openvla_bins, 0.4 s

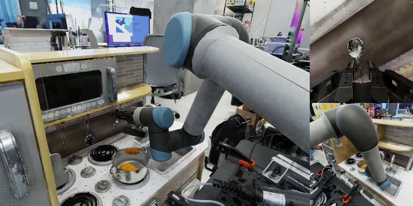R -168 60 857, -71 4 70, -68 -30 -67, 23. Camera 499, 4 -93 -36

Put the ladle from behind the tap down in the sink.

127 128 127 129 123 133 68
